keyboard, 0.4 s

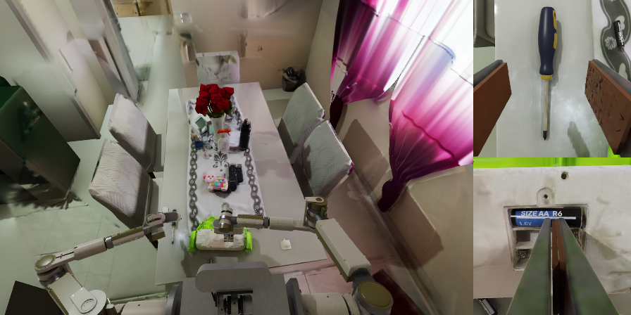R -39 1241 478, 1 100 1, 100 -1 -2, 0. L -360 1173 548, -5 91 41, 99 0 13, 52. Camera 1302, 0 77 64, 100 0 0

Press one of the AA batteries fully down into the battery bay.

R> a6 f4 s1 L> x1
